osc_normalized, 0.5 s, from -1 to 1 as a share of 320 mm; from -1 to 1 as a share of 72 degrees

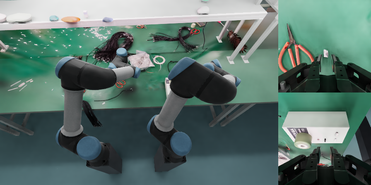R 466 -346 129, 3 71 -70, -100 4 0, 22. L 631 74 26, 0 0 -100, 71 -71 0, 21. Camera -182 -23 1049, 53 -1 -85, -4 -100 -1

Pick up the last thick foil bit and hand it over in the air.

[0.000, 0.000, 0.000, 0.000, 0.000, 0.000, 0.49, -0.002, 0.001, -0.011, 0.000, 0.000, 0.000, 0.49]
